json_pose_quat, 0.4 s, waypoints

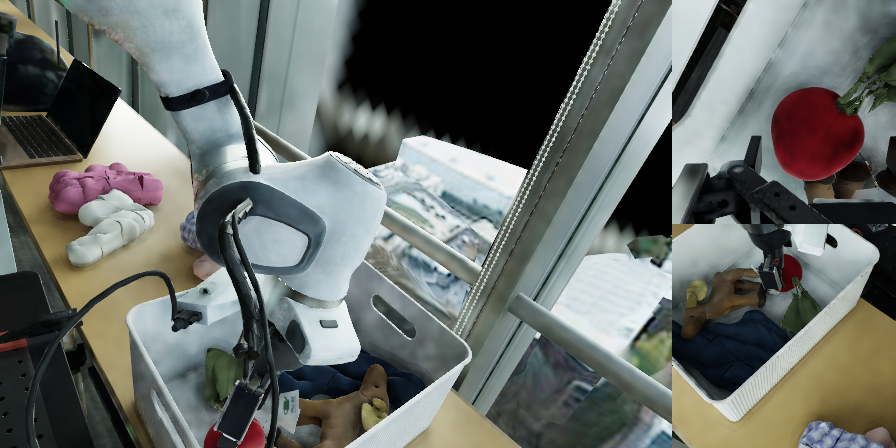R 486 -138 71, -24 -1 -97, 77 60 -20, 88. Camera 293 -411 554, 61 63 -48, 78 -58 22
{"arm": {"position": [0.486, -0.138, 0.071], "rotation": [0.107, -0.441, -0.889, 0.057], "gripper": 0.088}}

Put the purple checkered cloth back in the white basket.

{"arm": {"position": [0.499, -0.117, 0.189], "rotation": [0.107, -0.413, -0.902, 0.062]}}
